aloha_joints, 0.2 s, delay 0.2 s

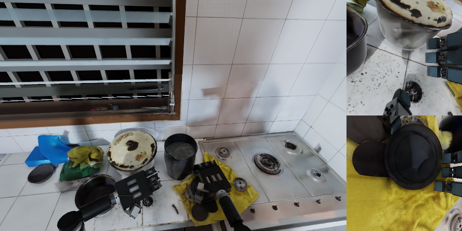R joints 109 -67 -144 -68 106 -44 -73, 472 -140 28, -7 1 -100, -91 41 7, 82, tips -105 -30 148, -145 -153 128, -118 -173 130, -84 -180 129. L joints -65 -94 -111 100 -90 -56 -42, 418 138 68, 34 30 -89, 91 -37 22, 67, tips -110 58 136, -127 135 137, -100 152 137, -75 171 129. Torso joints 137. Base. Camera 39 2 823, 79 0 -61, 1 -100 1
[-1.128, -1.647, -1.937, 1.747, -1.573, -0.982, -0.736, 0.59, -0.110, 0.058, 0.136, -0.127, 0.135, 0.137, -0.100, 0.152, 0.137, -0.075, 0.171, 0.129, 1.899, -1.168, -2.515, -1.182, 1.850, -0.773, -1.281, 0.72, -0.105, -0.030, 0.148, -0.145, -0.153, 0.128, -0.118, -0.173, 0.130, -0.084, -0.180, 0.129, 0.137, 0.000, 0.000, 0.000]

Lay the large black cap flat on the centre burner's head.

[-1.128, -1.647, -1.937, 1.747, -1.573, -0.981, -0.736, 0.58, -0.110, 0.059, 0.136, -0.126, 0.135, 0.137, -0.100, 0.152, 0.137, -0.075, 0.170, 0.129, 1.893, -1.168, -2.507, -1.201, 1.868, -0.773, -1.319, 0.70, -0.104, -0.029, 0.148, -0.145, -0.153, 0.128, -0.118, -0.173, 0.130, -0.083, -0.180, 0.129, 0.137, 0.000, 0.000, 0.000]
